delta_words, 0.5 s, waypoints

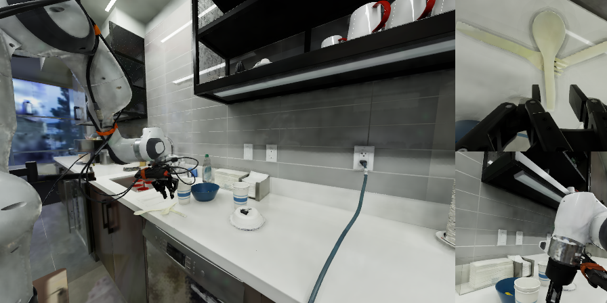R -295 293 719, 12 98 19, -98 8 18, 36. Camera 359, 0 9 100, 100 0 0

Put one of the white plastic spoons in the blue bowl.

R right 3 down 48 away 20 tipaway 1 ccw 4 open 1
